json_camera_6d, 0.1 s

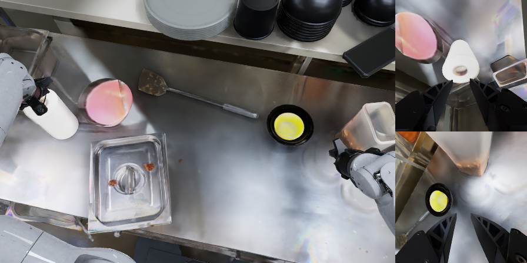R 416 88 912, 2 -5 100, 46 89 4, 29. L -512 -103 931, -28 7 96, -75 60 -27, 45. Camera 1081, 0 -41 -91
{"right": {"position": [0.416, 0.088, 0.912], "rotation": [0.887, -0.459, -0.047, 0.460, 0.887, 0.036], "gripper": 0.029}, "left": {"position": [-0.512, -0.103, 0.931], "rotation": [0.597, 0.794, 0.115, -0.750, 0.604, -0.270], "gripper": 0.045}}

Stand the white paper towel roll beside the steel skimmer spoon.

{"right": {"position": [0.416, 0.088, 0.912], "rotation": [0.888, -0.458, -0.046, 0.460, 0.887, 0.035], "gripper": 0.030}, "left": {"position": [-0.521, -0.097, 0.938], "rotation": [0.615, 0.779, 0.120, -0.733, 0.621, -0.277], "gripper": 0.045}}
